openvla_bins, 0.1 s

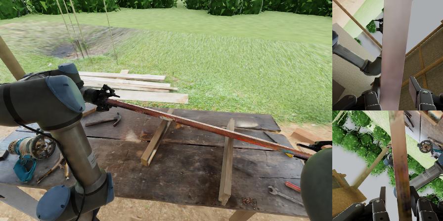R 430 132 491, -87 -28 40, -33 94 -6, 33. L -235 -44 715, 89 19 -41, 25 -96 9, 42. Camera 844, 0 -76 -65

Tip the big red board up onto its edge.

129 124 128 126 128 128 96 129 124 128 126 127 129 119
